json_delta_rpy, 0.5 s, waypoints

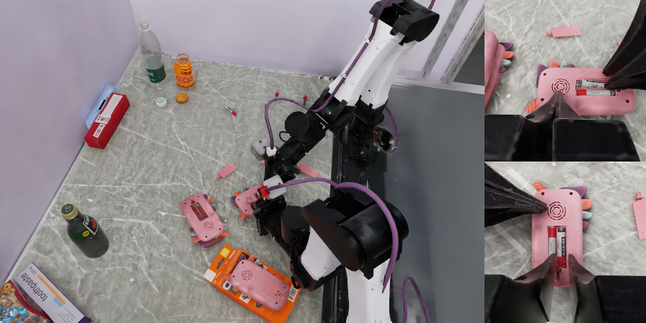R 240 -58 42, 58 53 -62, 68 -74 1, 17. L 267 7 39, 67 -72 -21, -73 -68 1, 0. Camera 216 461 850, 10 -58 -81, -98 -19 1

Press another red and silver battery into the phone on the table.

{"right": {"position": {"x": -8.9, "y": -7.3, "z": -6.7}, "rotation": {"roll": -18.3, "pitch": 19.4, "yaw": -2.5}, "grip": 0.18}, "left": {"position": {"x": -0.9, "y": 0.8, "z": -3.7}, "rotation": {"roll": 1.1, "pitch": 0.9, "yaw": -0.2}}}
